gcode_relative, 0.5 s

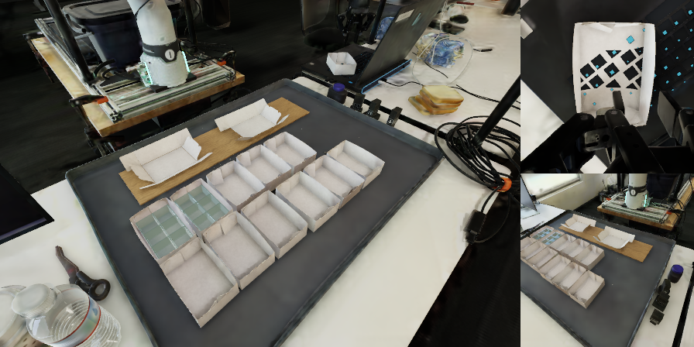R 368 599 132, -2 6 -100, 60 80 4, 36. Camera 919 -362 469, -52 47 -72, 66 75 1

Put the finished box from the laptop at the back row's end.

G91 G1 X-0.1 Y4.2 Z0.2 A-0.3 B0.0 C0.1 S36.0
